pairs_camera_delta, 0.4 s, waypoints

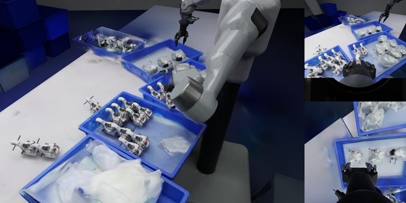R 217 -444 1827, -10 71 70, -80 36 -48, 78. L 82 -53 1259, -21 19 96, 95 -19 25, 24. Camera 923, 1 -79 -62

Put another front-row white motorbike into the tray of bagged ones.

R: grip=+1 | L: position x=+44 y=-41 z=+66 rotation rx=-0.2 ry=+19.4 rz=+15.9 grip=-24
